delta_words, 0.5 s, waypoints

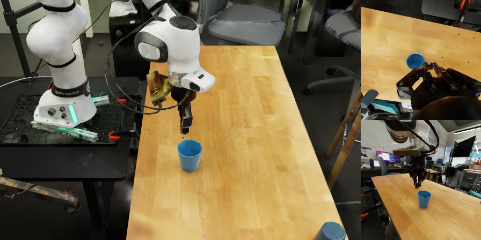R 13 751 879, 2 100 -2, -16 2 99, 27. Camera 883, 0 64 77, 100 0 0

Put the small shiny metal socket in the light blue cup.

R right 9 down 1 near 33 tipaway 1 ccw 1 tipleft 1 close 27
